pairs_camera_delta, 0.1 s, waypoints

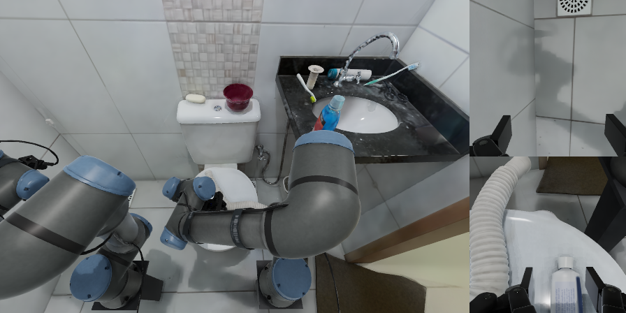R -31 277 838, 63 55 55, -14 77 -62, 52. L -769 172 760, -26 56 79, 96 14 23, 88. Camera 1300, 2 -62 -78

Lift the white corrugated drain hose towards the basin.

R: position x=+82 y=-45 z=+1 rotation rx=+1.2 ry=-4.4 rz=+11.4 grip=+22 | L: position x=+70 y=-69 z=+44 rotation rx=-4.5 ry=-2.9 rz=+19.5
